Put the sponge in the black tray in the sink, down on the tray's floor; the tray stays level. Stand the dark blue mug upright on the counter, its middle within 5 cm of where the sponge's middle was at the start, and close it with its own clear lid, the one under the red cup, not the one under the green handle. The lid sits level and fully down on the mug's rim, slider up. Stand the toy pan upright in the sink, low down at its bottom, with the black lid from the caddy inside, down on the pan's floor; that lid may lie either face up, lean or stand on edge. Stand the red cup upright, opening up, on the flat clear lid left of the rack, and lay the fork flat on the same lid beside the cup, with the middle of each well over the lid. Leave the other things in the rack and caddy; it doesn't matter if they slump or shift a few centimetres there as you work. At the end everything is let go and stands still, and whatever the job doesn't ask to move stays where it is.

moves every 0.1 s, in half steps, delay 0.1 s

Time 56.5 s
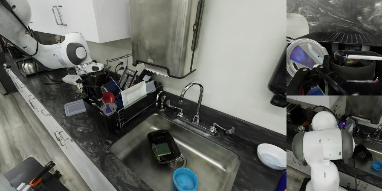C531 R434609410514598489426518565076e400484316

R496376498
R498346496
R505334486502496504490
R510332477504494504490
R538368447503494508490
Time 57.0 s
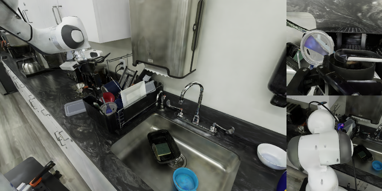C531 R436591411515598488428519566076e396482311

R562406422505494512490
R588446396505494514490
R603472381507492517490
R606494376507492517490
R603504379509492517490
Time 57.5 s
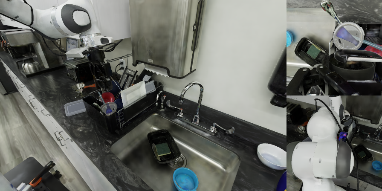C531 R455578399513599490427516566076e393481302

R600518393511492515490
R597530405511492513490
R594548419511492511490
R595566431509492509490
R599582439509492509490
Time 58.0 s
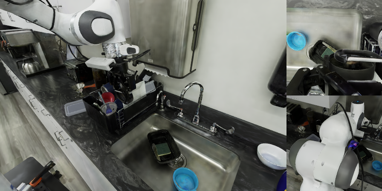C531 R479584378508599492426511566076e397481300

R604594446508492507490
R610598446506494506490
R614598448504494504490
R620594449504494504490
R626590451504494504490
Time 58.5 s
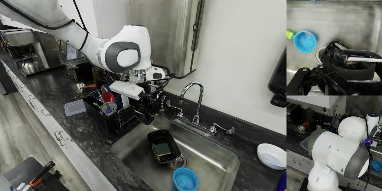C531 R501602365506600494425509566076e410483306

R630590454504494502490
R632590456504494502490
R627594459504494504490
R625598463506494504490
R617608471506496502490
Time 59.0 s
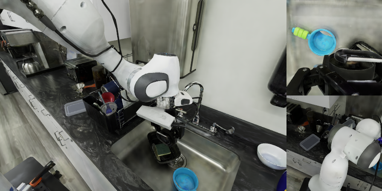C531 R524621353506600493425509565076e430492314

R608616476506496502490
R591630485504496502490
R581640492504494502490
R566634501506494500490
R558626506506496500490
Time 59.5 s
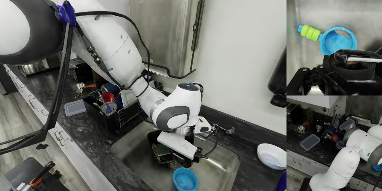C531 R541650345505600493425508565076e450510320

R545592511506496500490
R539564513506496500490
R529526516506496500490
R521500518506496498490
R515484517506496498490
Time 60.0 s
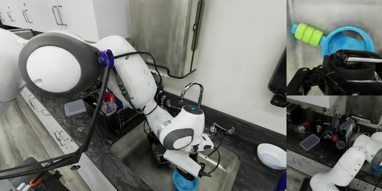C531 R545666344505600493425508565076e459522322

R511478517506496500490
R507478515506496500490
R505480514506496500490
R501482510504496502490
R498486506
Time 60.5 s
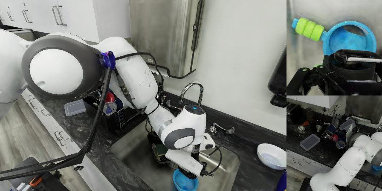C531 R548665346506600495424508565076e459523322

R494488504
R492490499
R492492499
R492492499
R494496500
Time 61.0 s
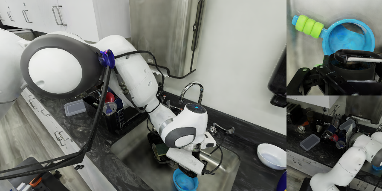C531 R548663346505600496423506564076e459523322

R494498500
R494500498
R496502498
R496502498
hold
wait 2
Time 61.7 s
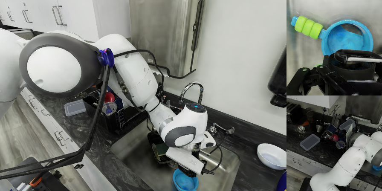C531 R547663346504600496423506564076e459523322

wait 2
R502526496
R501554492
R502572494
R508584495
R514588499
R520584501
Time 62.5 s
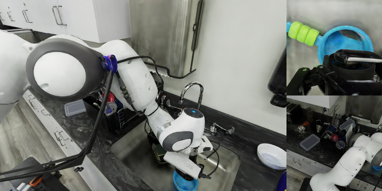C531 R544671345503600495423506564076e460526323

R526568504
R528552506502502494490
R527536508502502494490
R527526508
R526520506
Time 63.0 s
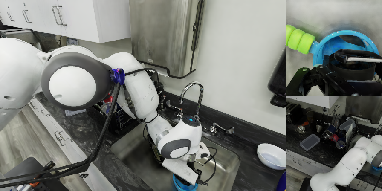C531 R544677345503600495423506564076e462530324

R524520506
R522520506
R522522506
R520520503502502498514
R514518503502502498512
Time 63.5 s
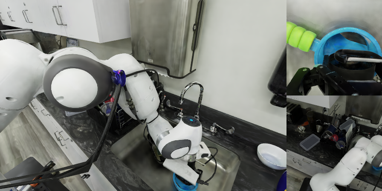C531 R545678345504600495423507564076e463532324

R510510501502500498512
R504504502502500500507
hold
R496496504
R496496502
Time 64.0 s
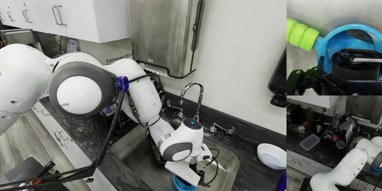C531 R548680345506600496424507564088e464534324

R494496500
R494496498
R494496498
R494496498
R494496498
R494496498
R494496498
R494496498
R496496498
R496496498
R498496498
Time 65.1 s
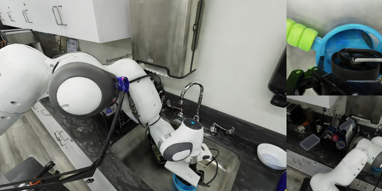C531 R547680346505600496424506564088e464534323

R498496498
R498496498
hold
hold
hold
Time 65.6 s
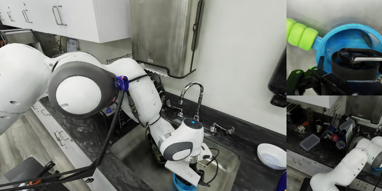C531 R547680346505600496423506564088e464534323

hold
hold
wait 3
R502462500
R502422500
R492384503
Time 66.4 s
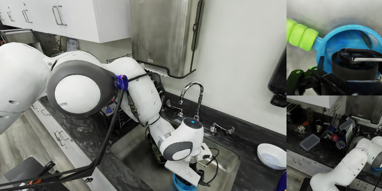C531 R547677346505600496423506564088e462530323

R480360502
R449348508
R423346514
R396352526500504500460
R381356535500506498460
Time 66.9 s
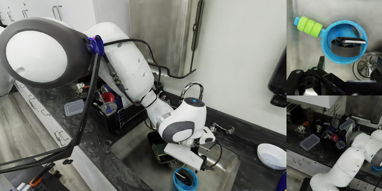C531 R544654347505600497422506563087e454515320

R368364544502510496460
R364370548504514494466
R364374550509518491475
R366376552511518491484
R368378552511520489493
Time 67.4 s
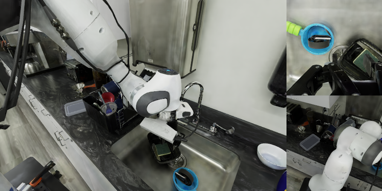C531 R519628359508600501425505566042e430493315

R371378557513520487500
R373378559513520487500
R373376561515520487500
R373376561515520489500
R375374561515518489500
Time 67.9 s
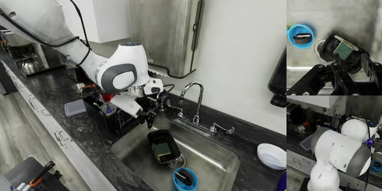C531 R498609369514599506430506571042e409483306

R375374563515518489500
R377374563515520489500
R375386567519522487500
R374396571521524486500
R370422576527530482500
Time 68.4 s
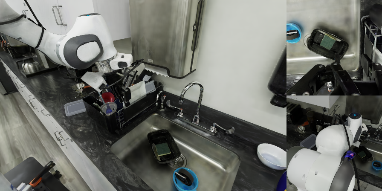C531 R475588382522597512436505577042e388481292

R368440580532534480500
R363466590538540475500
R362484598544542471500
R360496602549544468500
R364500602553546466500
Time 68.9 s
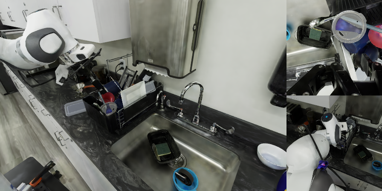C531 R445582399543587523455498589042e367486286

R385520596553546466500
R401536593555546468500
R432558579550540472500
R454572573548536474500
R473558564540526479500
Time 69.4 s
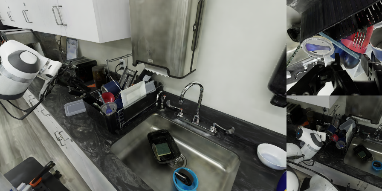C531 R428593409564571528476484596042e347495295

R479536565535518483500
R477502564529508490500
R469480568524502498500
R461470567522498504500
R457470567519496507500
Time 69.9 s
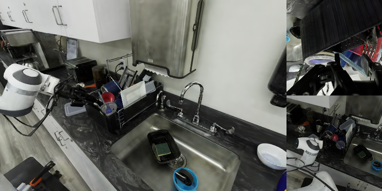C531 R430604409576560525485478596042e333508305

R455474565519496509500
R457476563519496509500
R462480553516496507500
R475488534510496505500
R487496517506498504500
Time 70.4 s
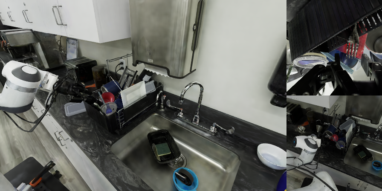C531 R426600416574559531484471594042e332509305

R496502504
R500504498
R502504496
R500504496
R500504496
R500504496
R500504496
R500504496
R500504496
hold
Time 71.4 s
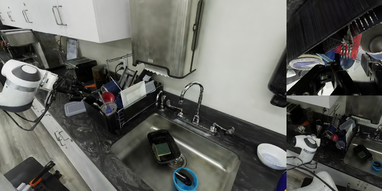C531 R425600417574559532484469594042e332509305

hold
hold
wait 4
R515512511488500503500
R533524520475502508500
R540530525475502508500
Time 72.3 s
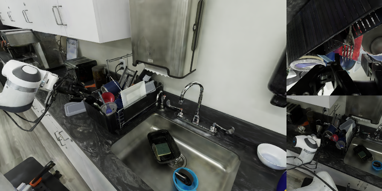C531 R426601417573561531484470594042e333508307

R542528527479502506500
R536524525488500505500
R529522520490498501500
R519516517492496497500
R513510515494496496500
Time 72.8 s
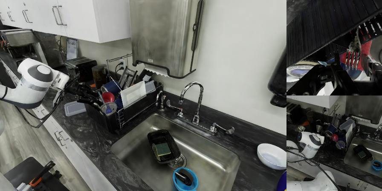C531 R433608419571567525488477597042e339505317

R507502515496496496500
R505496512496496496500
R505492512496496496500
R505492510496496496500
R505492510496496496500
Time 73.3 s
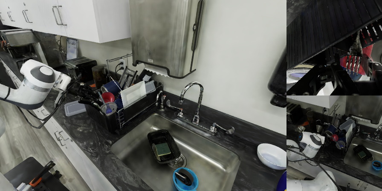C531 R433609420570567525488477597042e340506319

R505494508496496496500
R504496506
hold
R500500500498500498460
R500500498500500500460
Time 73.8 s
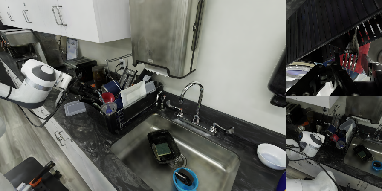C531 R434608421571566525485479597041e340506320

R500500498500502500460
R500500498500502500470
R500500496500502500476
R500500496500502500476
R500500496500502500476
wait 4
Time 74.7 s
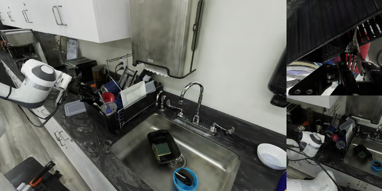C531 R434608421571566525485479597024e340506320

hold
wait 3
R484482499497500484490
R468462502492500467490
R462428505493500459490
R461400507493498455490
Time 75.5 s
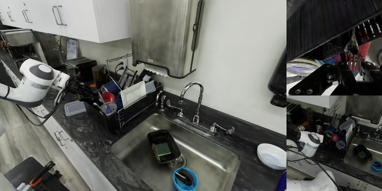C531 R432606421574563522486483598023e338507318

R483358509499498464490
R503326508502496476490
R515308509501496486490
R519310507500496494490
R481372517491490511490
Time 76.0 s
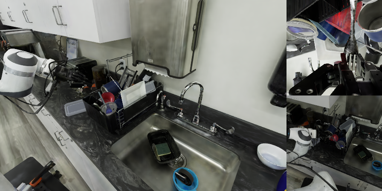C531 R429581421584550521484486598022e332509305

R442436528482484529490
R401502539472478546490
R376540545468474558490
R368556550467474566490
R366560552467474570490
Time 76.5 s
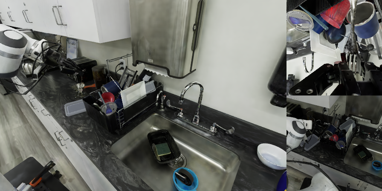C531 R417571425574564521478494597022e342499300

R373570557467474570490
R379580561467474570490
R407586563471478562490
R440566558480482551490
R455562559484484547490
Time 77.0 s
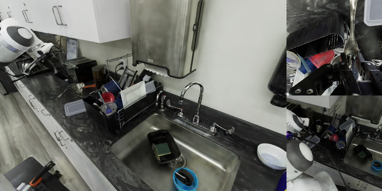C531 R396587432545589512466505594022e363488310

R470540548491488533490
R478570558490488531490
R485602569488486529490
R498636586486484531490
R515658597486482527490
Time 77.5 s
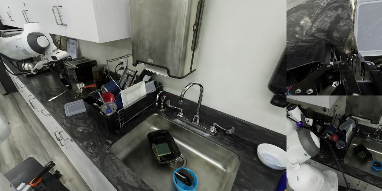C531 R388601438517598504458503591022e370491325

R524668604486484523490
R524666608484484523490
R534642613489486517490
R545614622493488514490
R557578619497490508490
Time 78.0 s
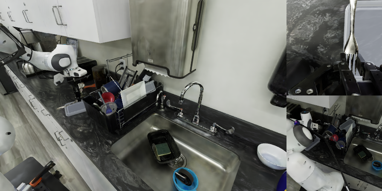C531 R390630450499600494451505587022e366509349

R560552613502494504490
R553530596504496502490
R542516581506496500490
R525504562506496500490
R516496549506496498490
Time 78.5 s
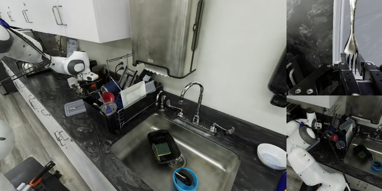C531 R399641462496600491449506586022e370524362

R509492539506496498490
R509490535506498500490
R512490531
R514490529
R514492523
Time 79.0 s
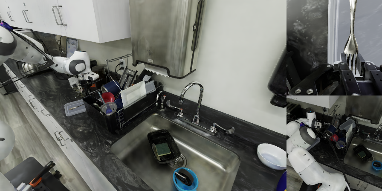C531 R399641465496600492449505586022e371527364

R511494517
R505498508
hold
hold
hold
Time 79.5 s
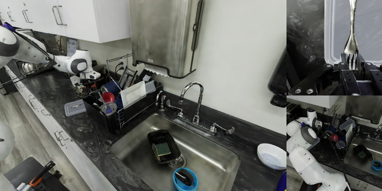C531 R400640468496600494448503585022e372528365

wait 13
R494506494
R489516489
R483524485
R479530482
R487528489
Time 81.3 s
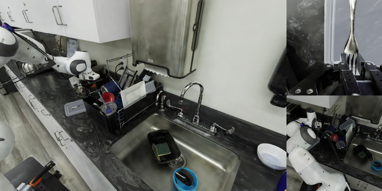C531 R398642466496600493448504585022e371528365

R494524498
R502518502
R506514504
R508514507
R508514507
R508514507
R508514507
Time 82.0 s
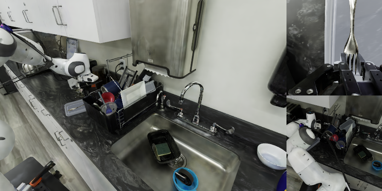C531 R396644465495600492448504585022e369528364

R506512504502498496522
R504512504502498496522
R502508502500498498522
R500504500500498498515
R498498500500498500507
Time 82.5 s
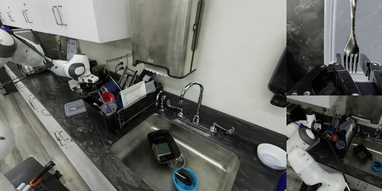C531 R397646465497600494448504585041e369529365

R498492502
R498492500
R498492500
R498492500
R498492500
R498492500
R498492500
R498494500
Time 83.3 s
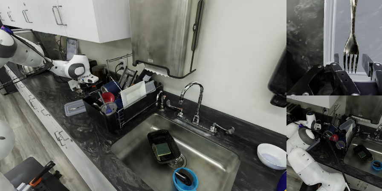C531 R397646465497600494447504585044e369529365

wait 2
R500502496
R500502496
R500502496
R500502496
R500502496
hold
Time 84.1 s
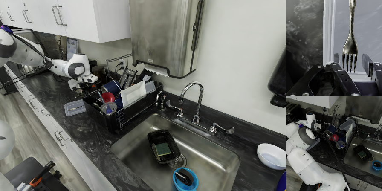C531 R397645465497600494447503585044e369528364

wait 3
R494468496
R486436493
R463420463504498502500
R441412431508498505500
R418422390510494507500
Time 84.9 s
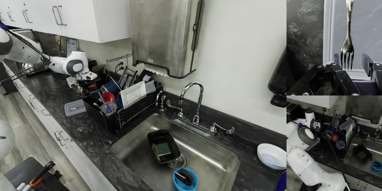C531 R393637464496600495447503584044e367522359

R406434363513492509500
R423432356517490511488
R443426355519490513488
R488402371521490518490
R523382387521490520500
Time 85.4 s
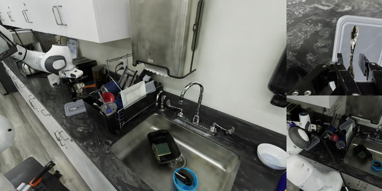C531 R380625447493600502441495581032e363504342

R553362404522488522500
R565352413522488522500
R560354418522486524500
R527400436516490525500
R513402439518492531500
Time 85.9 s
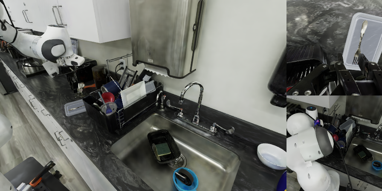C531 R397597432489599513434483573032e390485316

R520398445520492530500
R540382447522492526500
R566396453522490526500
R586416456522490524500
R607468466520488522500
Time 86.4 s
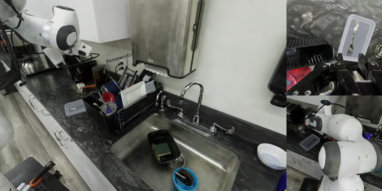C531 R407580425476594522433467567032e421486296

R622510475521486518500
R634546484519484515500
R641562493519484513500
R616568511515486511500
R590570527513490509500
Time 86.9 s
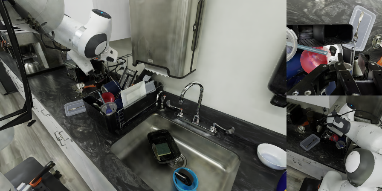C531 R434582419464588531433452557032e437494285

R556560534510492505500
R535548535506494500500
R516528529
R508514525
R505508518
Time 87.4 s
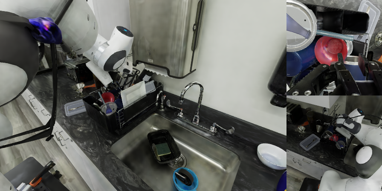C531 R445592421457584533433446551032e447501288

R503506516
R503508512
R503508512
R503508510
R504506506
